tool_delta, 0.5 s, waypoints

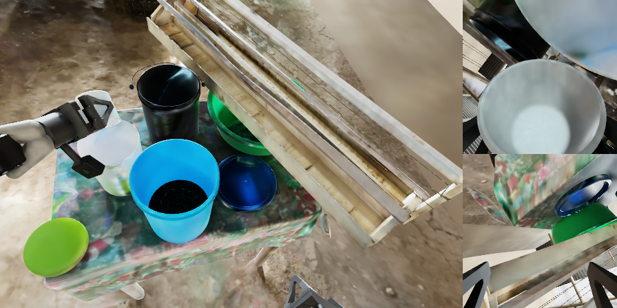R 215 556 71, 3 63 78, -84 -41 36, 89. L -239 465 399, 32 44 84, -81 58 0, 76. Base. Camera 711, 9 83 56, 99 -11 0

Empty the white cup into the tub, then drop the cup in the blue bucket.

R500500500500500500499 L502497499501500500494 B500500500
